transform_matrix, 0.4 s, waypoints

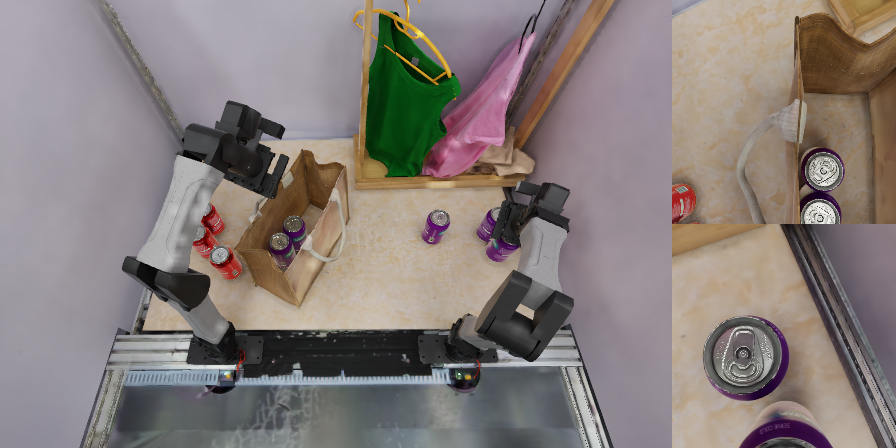R 261 -459 115, 49 -20 -85, -36 -93 1, 62. L 316 185 293, 46 -16 -87, -43 -90 -6, 74. Camera -159 -17 942, 50 3 -86, 0 -100 -3
right matrix: 0.792 -0.362 0.492 0.261 -0.303 -0.932 -0.197 -0.459 0.530 0.007 -0.848 0.115; gripper: 0.062
left matrix: 0.774 -0.435 0.461 0.316 -0.409 -0.898 -0.160 0.185 0.484 -0.065 -0.873 0.293; gripper: 0.074

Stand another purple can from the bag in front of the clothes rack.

right matrix: 0.819 -0.353 0.452 0.256 -0.307 -0.935 -0.174 -0.458 0.485 0.004 -0.875 0.097; gripper: 0.046
